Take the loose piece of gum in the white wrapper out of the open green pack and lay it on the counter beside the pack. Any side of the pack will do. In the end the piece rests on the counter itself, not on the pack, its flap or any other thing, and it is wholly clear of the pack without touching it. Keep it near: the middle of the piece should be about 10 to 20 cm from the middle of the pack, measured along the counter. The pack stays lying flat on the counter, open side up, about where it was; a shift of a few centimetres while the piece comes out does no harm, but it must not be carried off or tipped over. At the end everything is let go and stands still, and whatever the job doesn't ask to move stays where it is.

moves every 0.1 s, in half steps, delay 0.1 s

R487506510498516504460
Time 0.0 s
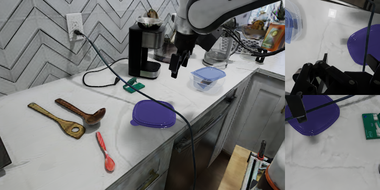C532 R539580418502599517446515417089e618488321

R475512518498530506460
R462516528496544509460
R456520533495550511460
R451520538495552511460
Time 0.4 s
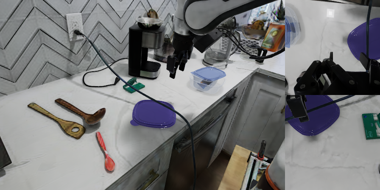C532 R537582420501599516435513426060e616488323

R451520540495552511460
R451520540495554511469
R449518539495554511480
R450518537494554510490
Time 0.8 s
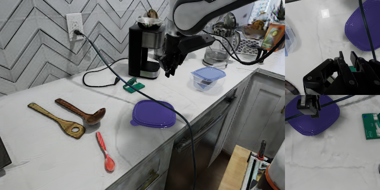C532 R531585424500599515417508445019e609487329

R450518537494554510500
R451520538495554511500
R451520540495554511500
R451520538495554513500
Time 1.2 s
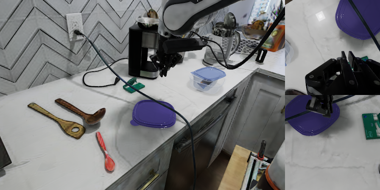C532 R525588429498599513405502469014e602487335

R450520537495554513500
R450520537495554513500
R450520537493554512500
R450520537493554512500
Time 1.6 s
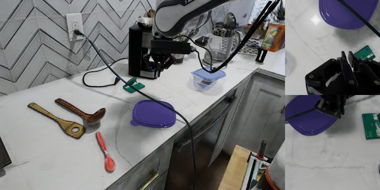C532 R519591434495599512400496495014e597488340

R450520537493554512500
R450520537495554511500
R450520537495554511500
R450520536495554513500
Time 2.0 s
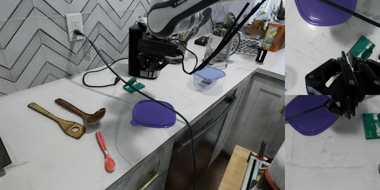C532 R512594438493599512403491522014e592490346

R450522536493554512500
R462516528494538510500
R463514526494534508500
R467512523494534508500
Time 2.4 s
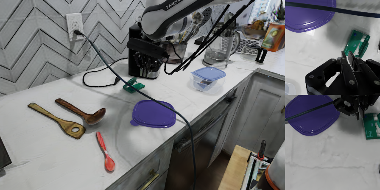C532 R507597443491599512411487544014e588492350

R467512521496534509500
R473510517497524507500
R475510513496520505500
R476508511496520505500
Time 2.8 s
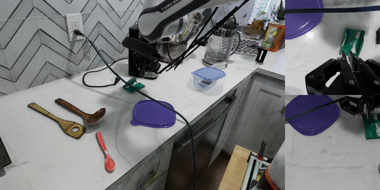C532 R504598446490599513419484556014e585493353

R474506511495522507500
R474508511495522507500
R474508511495522507500
R476508510496518505500
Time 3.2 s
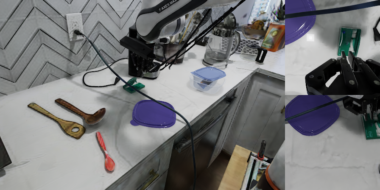C532 R502599447489599513425483564014e584494355

R481506505498512504500
R484504502498506504500
R489502500
R491502501
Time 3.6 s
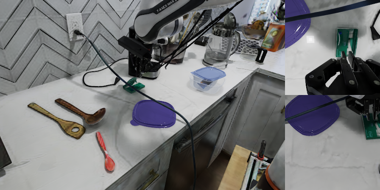C532 R500600448488598513428483567014e582495356

R492502499
R492502499
R494502500
R496502500
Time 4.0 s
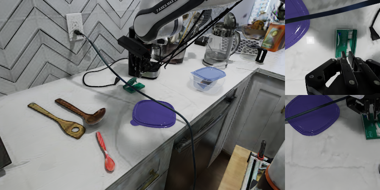C532 R500600448488598512429482568014e582495356

hold
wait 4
R491522501
R483540499500502500500
R482544501
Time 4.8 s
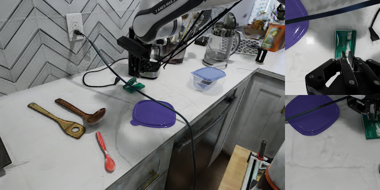C532 R499601448487598512429482568014e581495356

R484548502
R490544504
R493538506
R495532507
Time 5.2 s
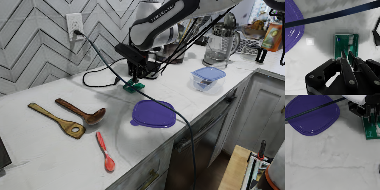C532 R496608448487598512430483569014e579497359

R496524505
R497520503
R497518503
R497516503
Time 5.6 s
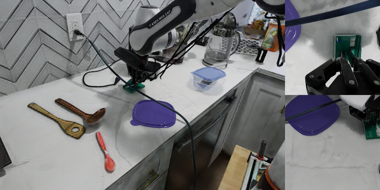C532 R496612449487598512430483569014e577499361

R497516501
R497516501
R500512500
R500512500
